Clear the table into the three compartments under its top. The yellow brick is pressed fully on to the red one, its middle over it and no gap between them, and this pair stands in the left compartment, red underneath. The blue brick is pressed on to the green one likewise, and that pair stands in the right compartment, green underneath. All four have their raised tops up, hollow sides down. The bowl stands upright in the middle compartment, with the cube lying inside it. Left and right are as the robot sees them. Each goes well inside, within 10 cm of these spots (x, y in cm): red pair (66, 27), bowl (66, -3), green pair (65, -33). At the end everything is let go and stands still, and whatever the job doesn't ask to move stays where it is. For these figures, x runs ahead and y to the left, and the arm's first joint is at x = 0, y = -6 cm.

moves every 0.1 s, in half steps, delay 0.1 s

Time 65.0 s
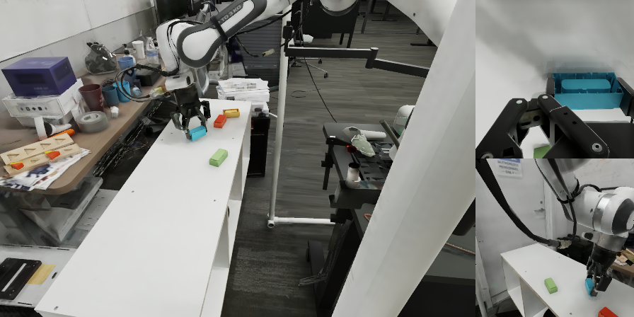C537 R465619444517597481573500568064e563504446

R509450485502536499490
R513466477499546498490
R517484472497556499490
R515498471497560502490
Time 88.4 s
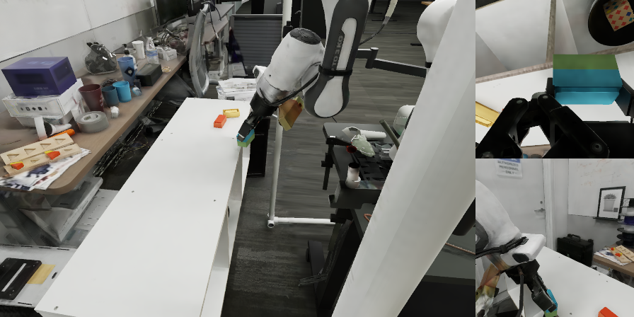C537 R506610433463590524453504412064e573463391

R569504543492500491490
R564514546493502493490
R549514535492500496490
R540528536492502496490
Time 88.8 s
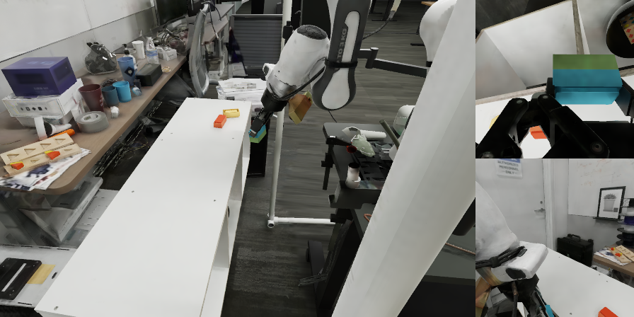C537 R516612441468592523452505413064e574462398

R533544536492502496490
R523542528493502497490
R510558534494504499490
R497572535496504501490
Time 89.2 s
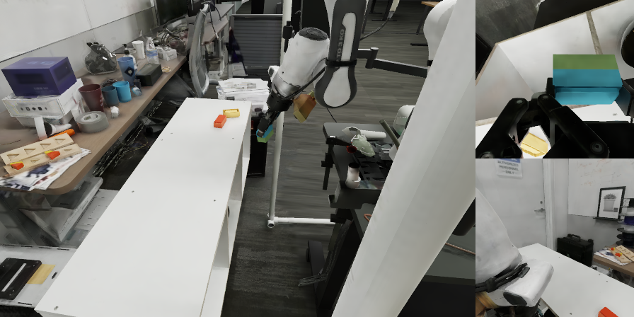C537 R523617448473594522450506414064e572464404

R490574533496504501490
R484586534496506501490
R480592535494508502490
R476592533493510504490
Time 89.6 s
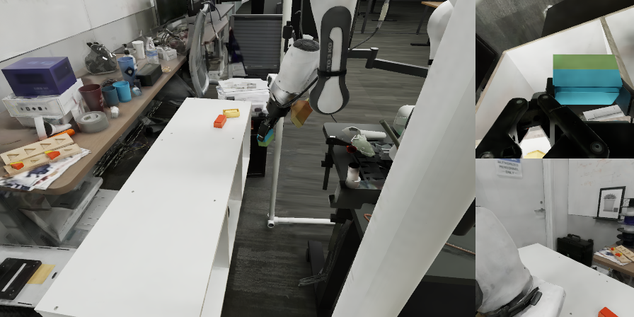C537 R524626454476594523448508415064e565471409

R475596535493510504490
R475600535493510504490
R475596535493510504490
R474598536493510504490
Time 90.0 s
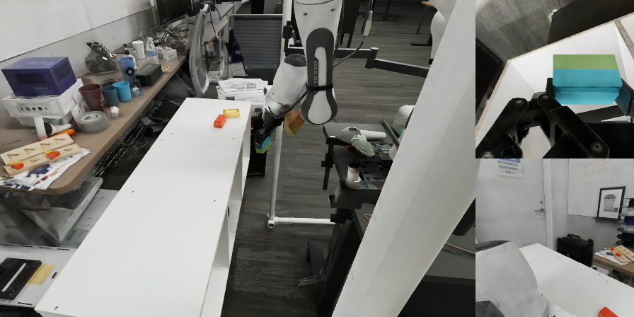C537 R523638460479595524444508418064e558482414

R474598536493512504490
R474590534493512504490
R474592534493512507490
R473594535493512507490
